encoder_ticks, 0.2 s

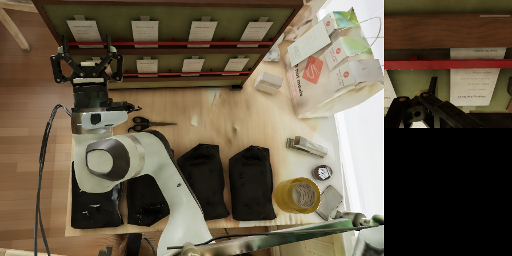R joints 29 99 78 -103 127 139 130, 801 101 340, 93 22 31, -23 97 0, 88. Camera 469 -108 899, 28 -9 -96, 14 -98 13
2381,3176,2933,881,3493,3633,3526,88

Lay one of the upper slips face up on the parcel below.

2381,3175,2932,878,3505,3629,3514,48
